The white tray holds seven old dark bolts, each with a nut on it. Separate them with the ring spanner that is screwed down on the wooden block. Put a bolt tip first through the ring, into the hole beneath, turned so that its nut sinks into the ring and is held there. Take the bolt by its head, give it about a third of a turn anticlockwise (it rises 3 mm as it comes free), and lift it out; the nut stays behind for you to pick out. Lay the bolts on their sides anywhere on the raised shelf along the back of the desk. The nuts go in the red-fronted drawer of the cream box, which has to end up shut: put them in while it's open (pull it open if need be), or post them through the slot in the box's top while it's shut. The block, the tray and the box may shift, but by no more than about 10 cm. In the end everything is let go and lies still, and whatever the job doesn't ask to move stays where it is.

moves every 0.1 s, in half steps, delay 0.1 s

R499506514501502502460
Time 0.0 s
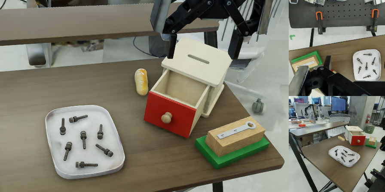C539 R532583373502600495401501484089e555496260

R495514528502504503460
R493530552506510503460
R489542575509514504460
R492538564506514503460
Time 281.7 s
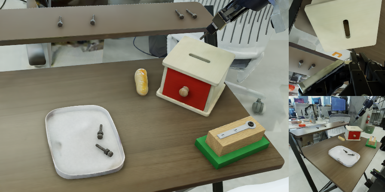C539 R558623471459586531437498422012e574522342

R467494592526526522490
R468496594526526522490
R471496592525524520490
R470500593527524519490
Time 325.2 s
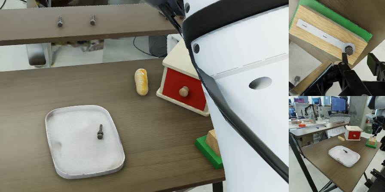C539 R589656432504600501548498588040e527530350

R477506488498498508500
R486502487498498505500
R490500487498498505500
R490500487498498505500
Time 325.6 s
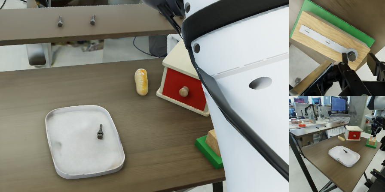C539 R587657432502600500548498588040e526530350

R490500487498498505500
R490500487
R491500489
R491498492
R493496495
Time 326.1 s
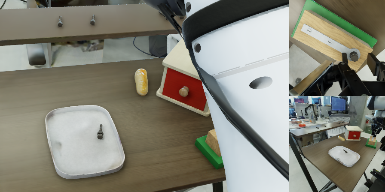C539 R587658431501600500547500588040e527530350

R495494496
R497496499
hold
hold
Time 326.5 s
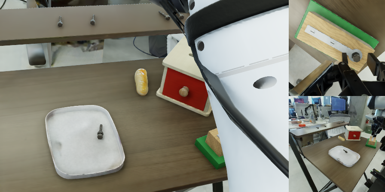C539 R586657431500600500547500588040e527529349

hold
hold
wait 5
R503502501499500498490
R502502499499500498490
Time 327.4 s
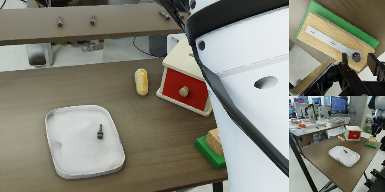C539 R586657430499600500547500588037e527528349

R502502499499500498483
R502502499499500498491
R502502499499500498473
R502500499499500498480
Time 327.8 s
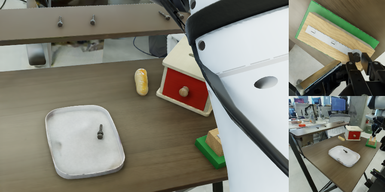C539 R586657430499600500547500588019e527528349

R502500499499500498483
R502500499499500498488
R502500499499500498488
R502500499499500498488
R502500499499484498490
R502500499499468498490
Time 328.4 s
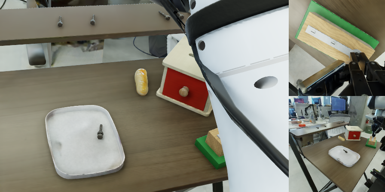C539 R586657430500600500547500588012e527528349

R501500502500446500490
R501500502500432500490
R501500502501412502490
R501500502503396501490
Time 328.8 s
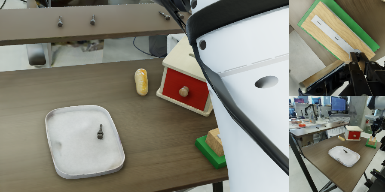C539 R586657430501600498516502599012e529528349

R501500502504376503490
R501500502505360504490e564464487
R501498502505350504490e570462486
R501498502505346504490
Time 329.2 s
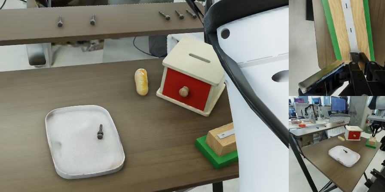C539 R586657430501600497459503591012e533526348

R501498502505344504490
R501498502506342503490
R499500503506342503490
R499502503506342503490
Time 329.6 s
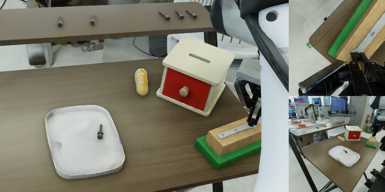C539 R586657430500600497403501524012e542522347

R499500503505390502490
R498500501507436501490
R498500501507470501490
R498500501506486499490
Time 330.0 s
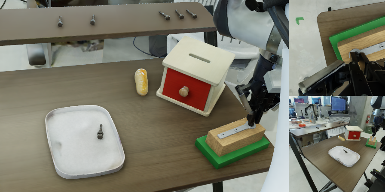C539 R586657430500600498402499479012e546520346

R498500501504492500490
R498500501504496500490
R498500501504498500490
hold
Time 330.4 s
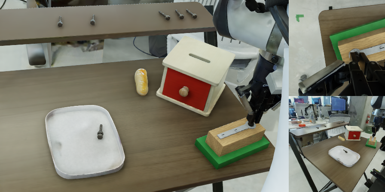C539 R586657430500600498403500476012e547520346

hold
hold
hold
hold
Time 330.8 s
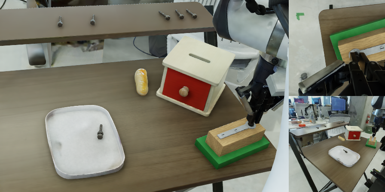C539 R586657430500600500403500476012e547519345

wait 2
R498494501
R498490501
R498482501
R498476501
R498468501
R498460501
R498452501
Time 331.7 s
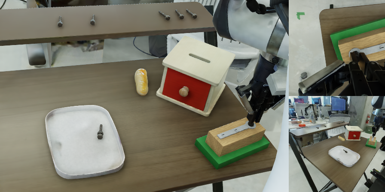C539 R586655430501600500403501475012e547518345

R498446501
R498438501
R497434499
R497430499
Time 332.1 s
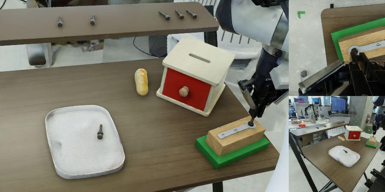C539 R586651431500600500403501474012e548516343

R498430497
R499422494
R500416488
R485410502504506503490
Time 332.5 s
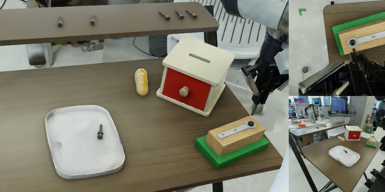C539 R586642432500600502403501474012e548513339

R470406519510508506490
R451422535515510506490
R440438541517510506490
R435456548520512507490
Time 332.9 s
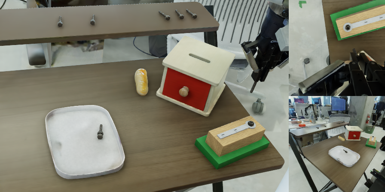C539 R581630438499600509403501475012e548508333

R453474535515510506490
R453484538516512507490
R450484546520512507490
R443482557525512507490
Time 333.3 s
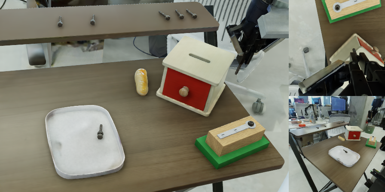C539 R573626445497598519403501478012e546507332

R456486543517510506490
R452490545520510507490
R452492553522512506490
R443492562525512507490
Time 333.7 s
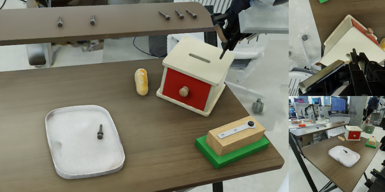C539 R564623453495595531402501481012e544508332

R456500548519510505490
R454504553519510505490
R454504561523512503490
R448504571525512504490
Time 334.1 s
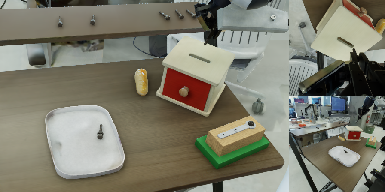C539 R556621460494590542401500484012e542509333

R460506559520508503490e488526532
R456508564521508504490e489532538
R458508572524508505490
R454508581526510506490
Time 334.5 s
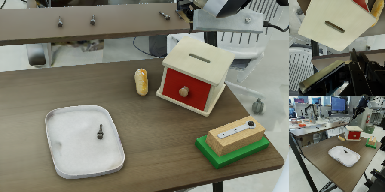C539 R546620469494583555401501489012e540512337

R468512569520508503490
R464518571520506503490
R461520577522508502490
R454520586524508502490
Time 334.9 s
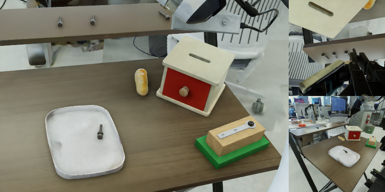C539 R538619477495576565400501492012e539516341

R467522572520506503490
R463528573520506503490
R464530578520508503490
R459530583522508502490
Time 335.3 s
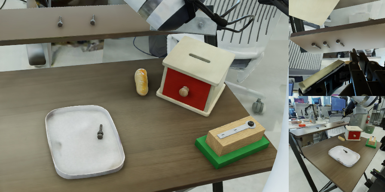C539 R530619485496567574400501494012e538524348

R451540588522508502490
R448548587522508502490
R460548575517508502490
R467554564517506502490
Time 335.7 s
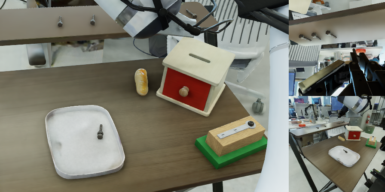C539 R523622494498560580400501497012e536532354

R474556556515506503490
R482550545513506502490e477584532
R495552535505504502490e482570524
R501548527
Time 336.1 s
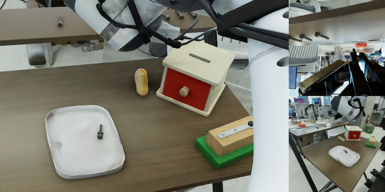C539 R518628499499554584400500499012e533543359

R503544521
R503538517
R503536514
R502536512
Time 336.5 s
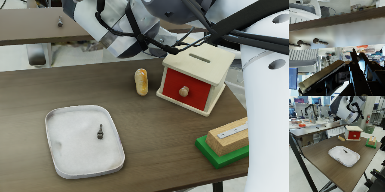C539 R518631500500553584400500500012e533547360

R501538511
R503540510
R503536510
R503530510
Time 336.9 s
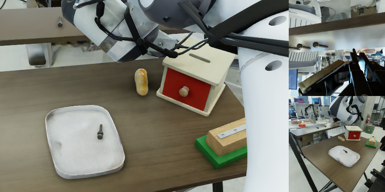C539 R518633501500553585400500500012e533549361

R503526510
R503522510
R502522508
R502522508
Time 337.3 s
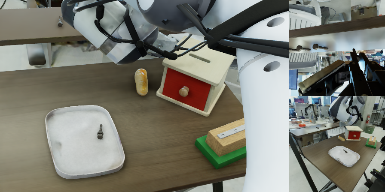C539 R518634501500553585400500500012e533550361

R504522507
R503516505
R500508504
R498508501
